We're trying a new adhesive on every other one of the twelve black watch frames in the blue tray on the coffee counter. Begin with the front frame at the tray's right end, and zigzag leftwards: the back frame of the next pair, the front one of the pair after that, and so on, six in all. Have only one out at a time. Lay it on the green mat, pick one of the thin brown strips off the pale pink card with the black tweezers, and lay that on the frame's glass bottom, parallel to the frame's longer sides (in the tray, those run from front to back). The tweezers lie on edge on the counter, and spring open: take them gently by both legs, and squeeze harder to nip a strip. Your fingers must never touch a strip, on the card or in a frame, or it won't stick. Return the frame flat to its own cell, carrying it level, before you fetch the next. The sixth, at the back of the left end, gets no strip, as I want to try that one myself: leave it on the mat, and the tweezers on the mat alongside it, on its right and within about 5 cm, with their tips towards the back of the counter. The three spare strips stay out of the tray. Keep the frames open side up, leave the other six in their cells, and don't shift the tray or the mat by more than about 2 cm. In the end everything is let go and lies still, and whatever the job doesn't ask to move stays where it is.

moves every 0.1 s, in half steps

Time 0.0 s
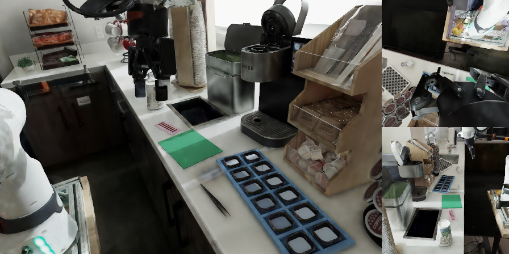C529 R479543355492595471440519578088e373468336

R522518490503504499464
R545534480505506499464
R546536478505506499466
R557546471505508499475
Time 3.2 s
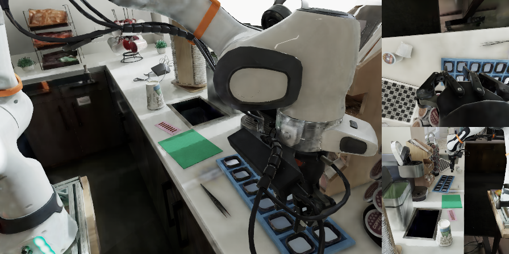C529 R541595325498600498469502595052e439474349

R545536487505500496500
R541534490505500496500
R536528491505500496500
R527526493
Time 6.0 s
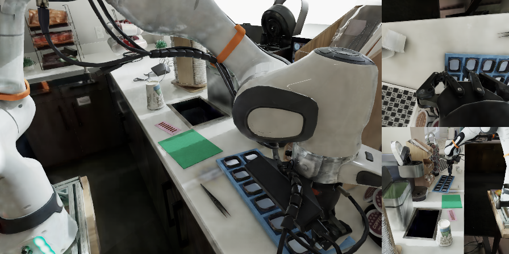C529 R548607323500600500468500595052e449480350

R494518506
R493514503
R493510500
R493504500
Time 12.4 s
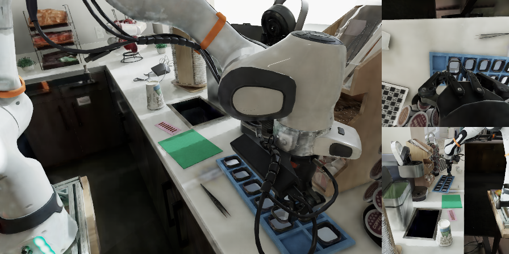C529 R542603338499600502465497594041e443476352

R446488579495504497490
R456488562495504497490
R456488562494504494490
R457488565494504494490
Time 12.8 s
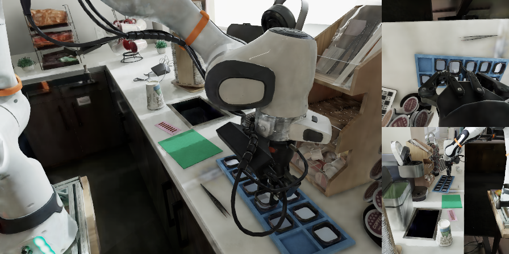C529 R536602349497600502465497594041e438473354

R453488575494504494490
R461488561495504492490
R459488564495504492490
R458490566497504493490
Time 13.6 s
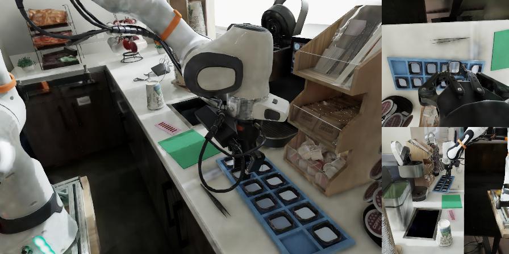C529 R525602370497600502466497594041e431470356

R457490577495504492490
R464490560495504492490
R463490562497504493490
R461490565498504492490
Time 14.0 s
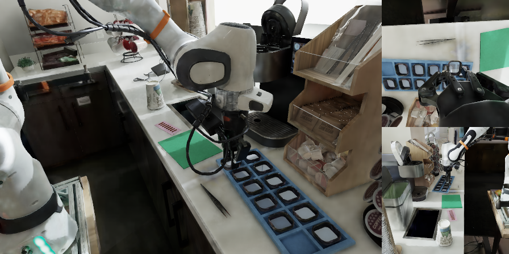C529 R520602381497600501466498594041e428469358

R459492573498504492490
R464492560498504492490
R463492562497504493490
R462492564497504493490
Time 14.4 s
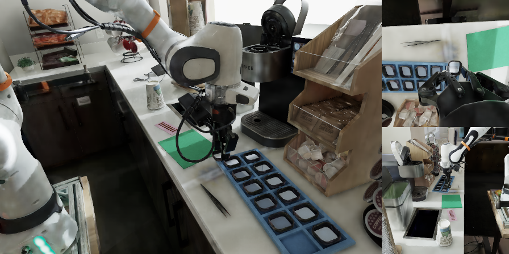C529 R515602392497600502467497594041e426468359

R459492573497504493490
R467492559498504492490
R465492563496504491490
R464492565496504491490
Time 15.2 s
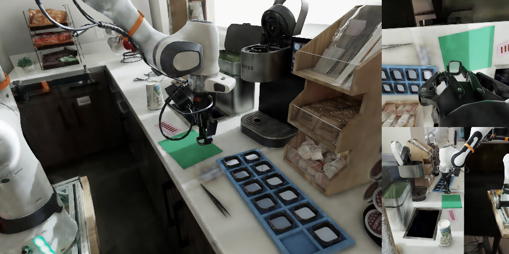C529 R504602413497600501467498595041e423468363

R463492573498504492490
R473492556500504493490
R474498559500504493490
R480502558500504493490
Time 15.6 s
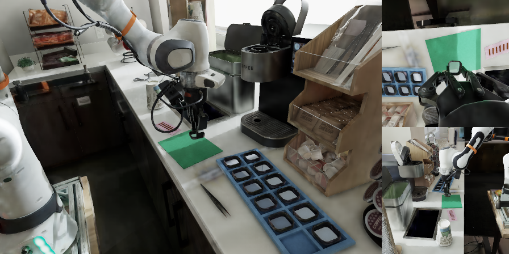C529 R498602423497600501468498595041e422468365

R483506555497504493490
R485516552497504493490
R492524544497504493490
R496528537499504495490
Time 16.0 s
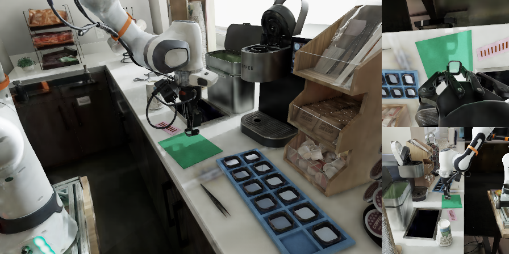C529 R494603429497600501468498595041e423469367

R502524527499504495490
R507524520500504493490
R509522517500504493490
R508520514500502493490
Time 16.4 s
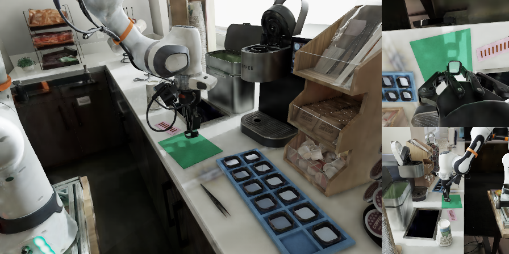C529 R493607431497600501468498595041e425470369

R506522513499502495490
R506516513499502495490
R507516511499502495490
R509518512500502493490
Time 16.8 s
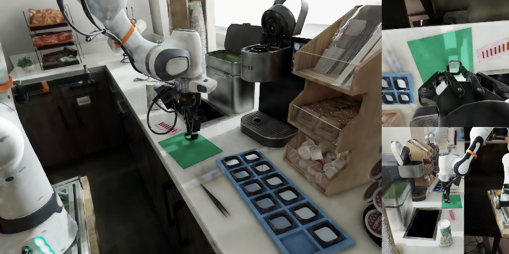C529 R493609432497600501468498595041e426470370

R507514511500502493490
R507510511500502493490
R506506510499502495490
R507502509499502495490
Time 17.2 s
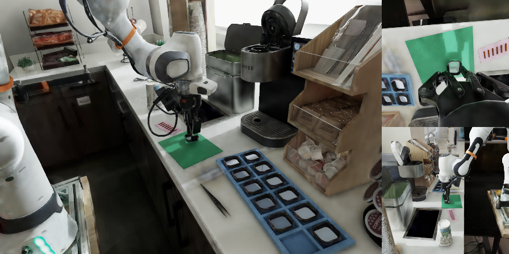C529 R493610432497600501468498595041e427471371

R507500509500502493490
R507500509500502493490
R505502508499502495490
R502502504
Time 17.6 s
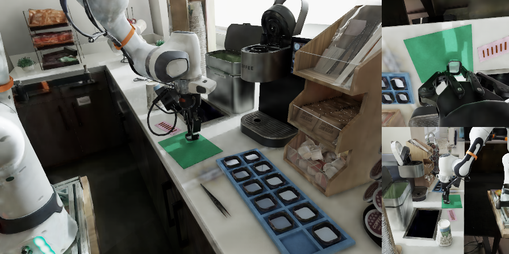C529 R494610433499600501469499595041e427471371

hold
R504502498
R505500496
hold
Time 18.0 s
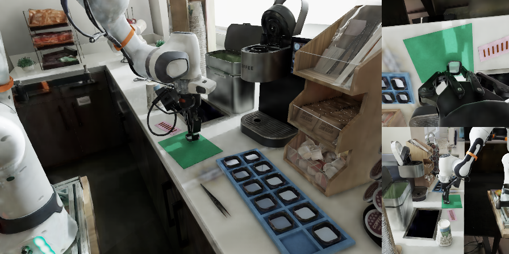C529 R494611433500600500469500595041e427471372

hold
hold
hold
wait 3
R500498500500500500514
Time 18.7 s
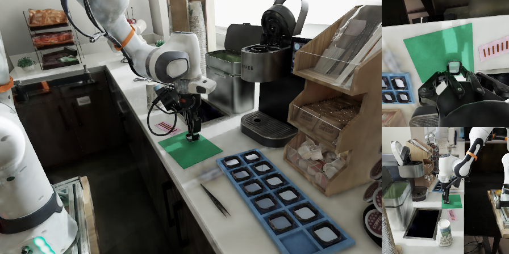C529 R494611433500600500469500595041e427471372

R500498500500500500511
R500496500500500500511
R498496499500500500506
R498482499
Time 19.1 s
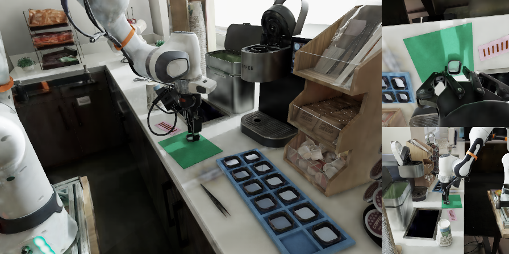C529 R495610433500600500469500595052e427471372

R498466499
R498456496500502500476
R493448491499502502476
R492454474497510501478
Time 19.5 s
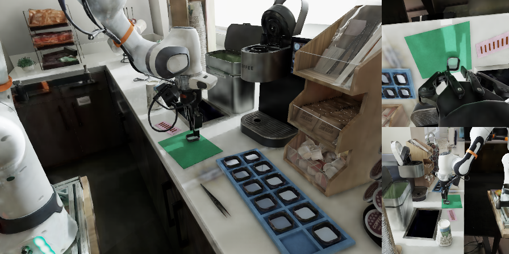C529 R496606434502600501470499595036e425470370

R493462461498516499487
R495474439499528497500
R493484419499536497500
R495488404499544495500
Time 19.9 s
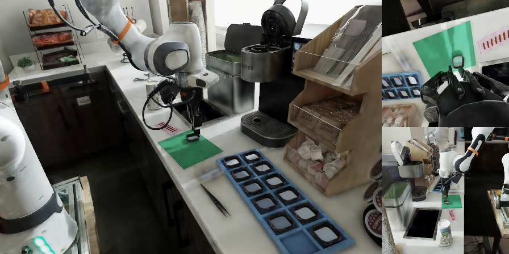C529 R498604427503600500483500599028e423468367

R497490396501548491500
R498490394502550489500
R498490394503552488500
R497490396501552487500
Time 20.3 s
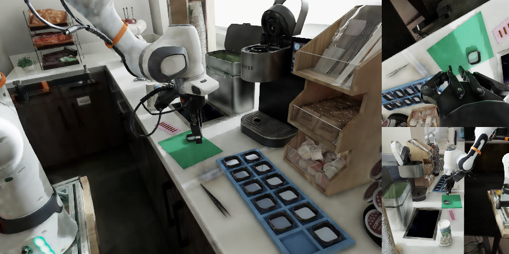C529 R500604415507600499505501600028e420467362

R496490397501552487500
R498490398500552488500
R498490398500552488500
R499490400498554487500
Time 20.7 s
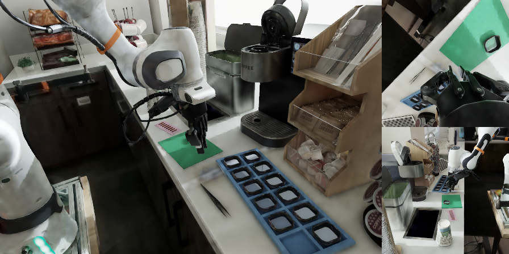C529 R502603398513599494534501594028e416465356

R499492400498554487500
R498492401497554489500
R498492401497552489500
R501492401497552489500
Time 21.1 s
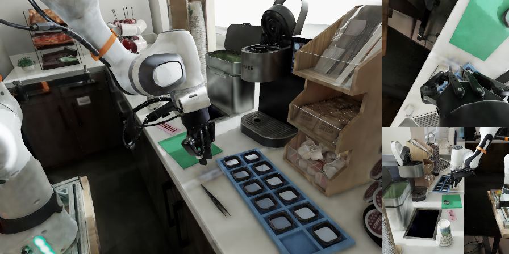C529 R504603386515598488556501583028e414464353

R501494401494552490500
R500494402494552490500
R499494408495548492500
R493494430496536495500
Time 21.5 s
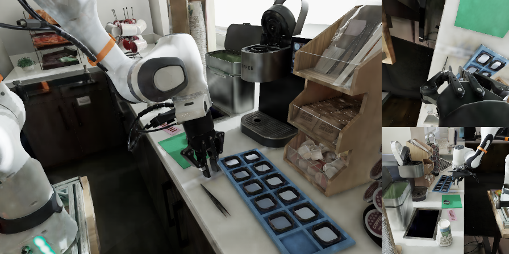C529 R507603371517597481577499564028e414464351

R491498441495530497500
R489502449494526499500
R487506452494524499500
R488512458496520500500
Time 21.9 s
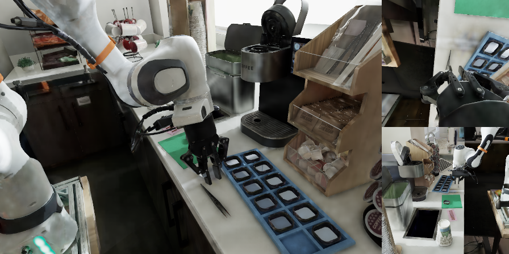C529 R508603365517596478583498555028e414464350

R488518465495516501500
R490520471496512502500
R489522475496510502500
R492518479496508502500
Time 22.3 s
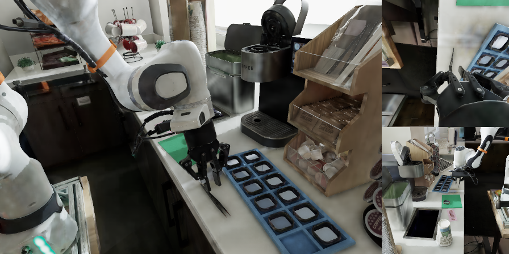C529 R507606361515596475587499549028e415465351

R494518483497506501500
R498520485
R500518488
R501514491
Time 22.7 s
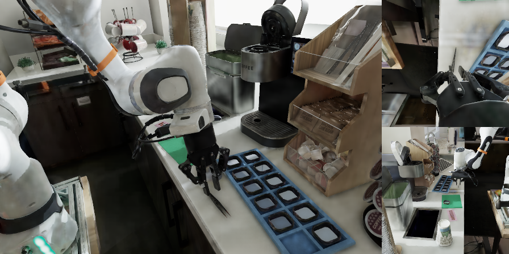C529 R506608360514595474588500548028e417465351

R501508494
R501504494
R501502494
R501502494
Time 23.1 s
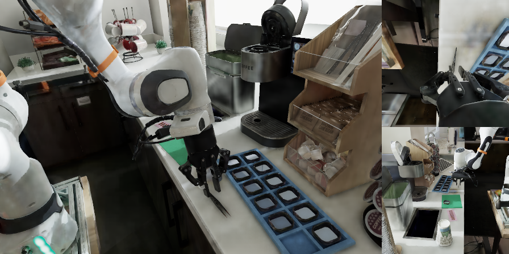C529 R507608359514595474588500548028e418465351

hold
hold
R498502503
R498500503
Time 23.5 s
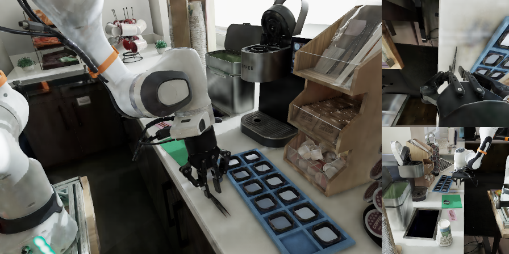C529 R507609359514596474588500548028e418465351

hold
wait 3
R499506502
R499510506
R499512506
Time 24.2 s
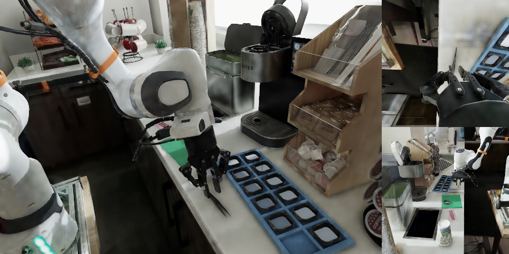C529 R507609360514596474588500547028e418465351

R500514504
R499516502
R500516500
R503516499
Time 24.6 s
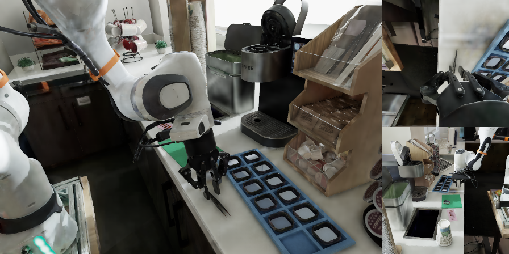C529 R506611360514596474588500547028e420466352

R503512499
R503506499
R503502499
R505500499
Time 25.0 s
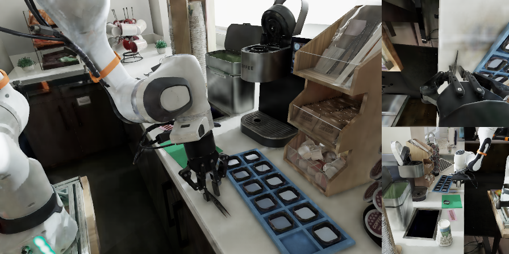C529 R506612360514596474588500547028e421466352

R505500499
R504500498
hold
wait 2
R500500500500500500481
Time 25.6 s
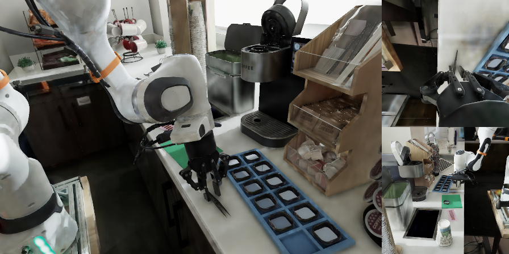C529 R506612360514596474588500548028e421466352

R500500500500500500481
R500500500500500500483
R500500500500500500492
hold
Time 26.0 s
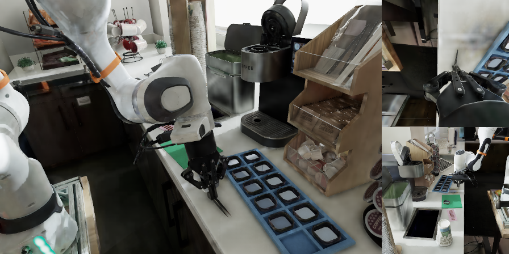C529 R506612360514596474588500548009e421466352

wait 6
R500478500
R500456500
R498440503
R491428507501498503500
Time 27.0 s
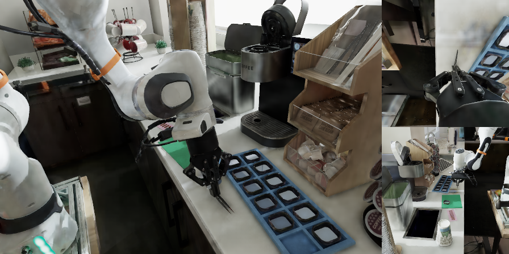C529 R508609360516595474588498547009e419465352

R479436527500490504500
R470446547500482504500
R460464571499476506500
R451480585499472506500
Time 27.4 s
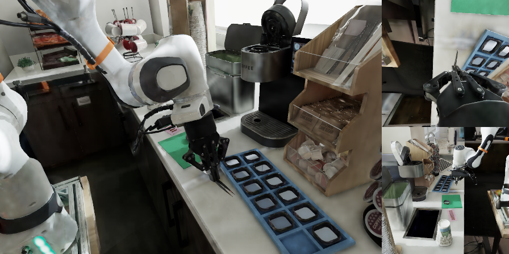C529 R508602368519595476584497555009e414464351

R449488589499472506500
R448490588498472508500
R450490587499470506500
R453490586499470506500
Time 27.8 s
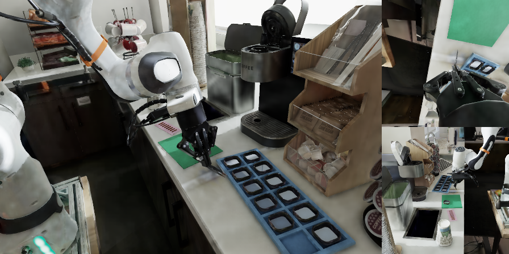C529 R504602382522595479575497566009e412464353

R459490564499476506500
R461490565499476506500
R463490569499474506500
R463490581499472506500
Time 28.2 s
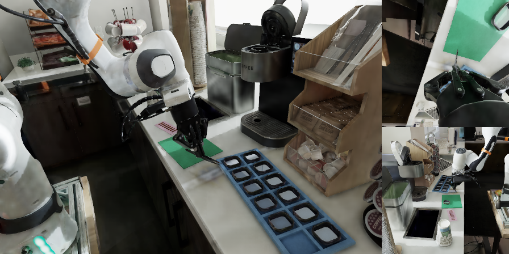C529 R500602394524595481566498575009e411464355

R469490568500476504500
R471492571500476504500
R471496576499474506500
R469496587499472506500
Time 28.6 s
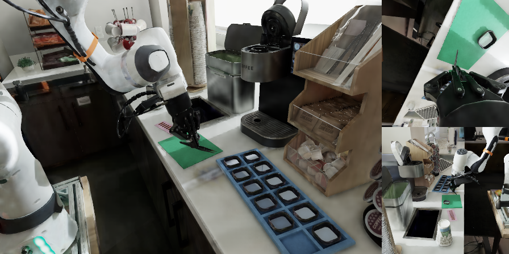C529 R496601405527595485556498583009e411464356

R475500573499476506500
R475502576497476505500
R473502580497474505500
R472502590497470505500
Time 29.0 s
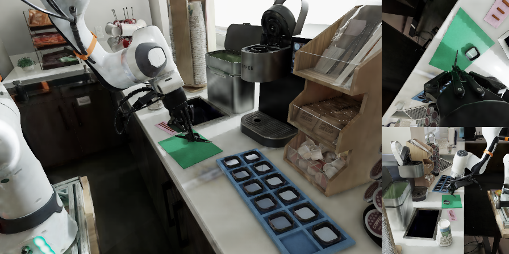C529 R493601417529595488545498589009e412465359

R477500574497476505500
R477500574497474505500
R479500571497474505500
R479500571497476505500
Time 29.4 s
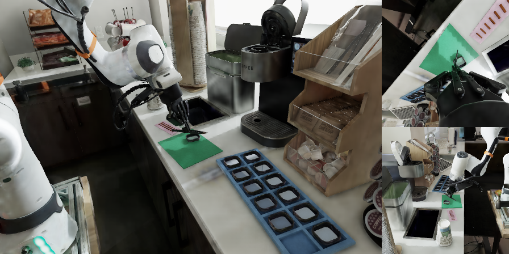C529 R490601428530595491533498594009e414465362

R481500559497480505500
R483498548497484505500
R485494540497486505500
R486492536497486505500
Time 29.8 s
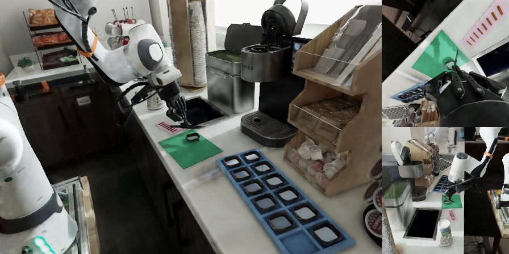C529 R489601436530595494526498597009e416466365

R484492530497488505500
R485494526497490505500
R484496519497492505500
R485494517497492505500
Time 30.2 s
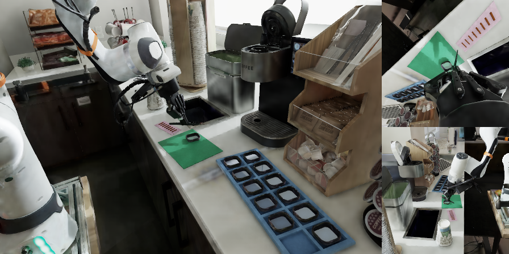C529 R488600440531595496522497598009e416466366

R485494517496492507500
R484492519496494507500
R485494514494494506500
R486496508495496504500
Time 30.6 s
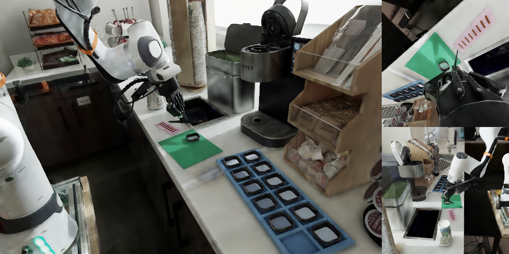C529 R487599442531595497519497598009e416467366

R487496502494498506500
R489498498494498506500
R489498498494498506500
R488498497494498506500
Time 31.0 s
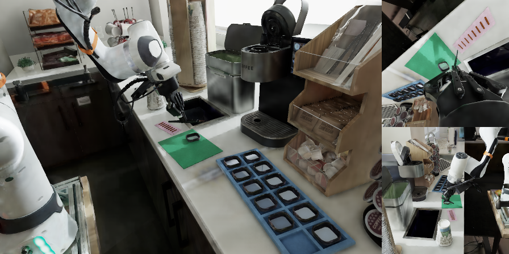C529 R487599442530595496519498598009e416467366

R489498498495498504500
R494498499
R497498498
hold
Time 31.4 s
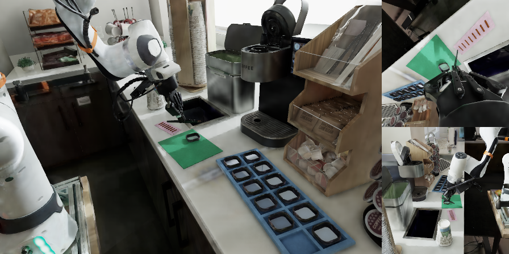C529 R486599442529596495518500598009e416467367

hold
hold
R498500499502498501500
R496502500501494503500
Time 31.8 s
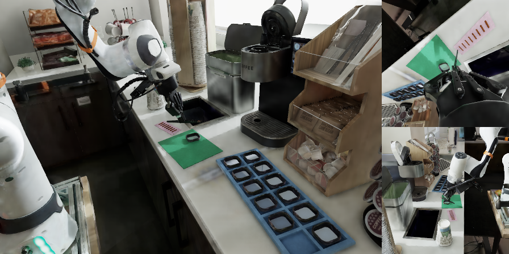C529 R486599442528596495517500599009e416467367

R489502498501486505500
R482502499502478508500
R473502498502470513500
R467500497505462515500
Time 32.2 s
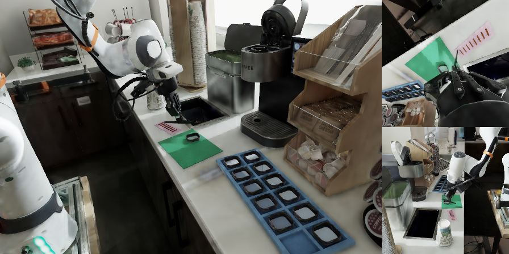C529 R483600443522597497506502600009e416467367

R464498497504456516500
R464494495504454516500
R464494495502454515500
R463494492501454514500
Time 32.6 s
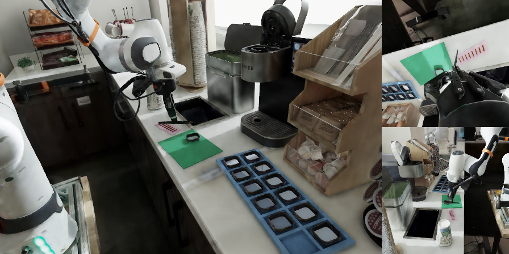C529 R478600444512599502482500598009e414466366

R462494489498454515500
R461494488495454516500
R461492488495454516500
R462492489494454515500
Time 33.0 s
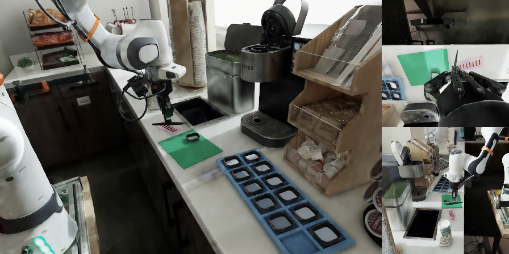C529 R472600443502600501459500591009e413466365

R469492493492456514500
R473492495493460512500
R480498498494468510500
R484504500495474509500
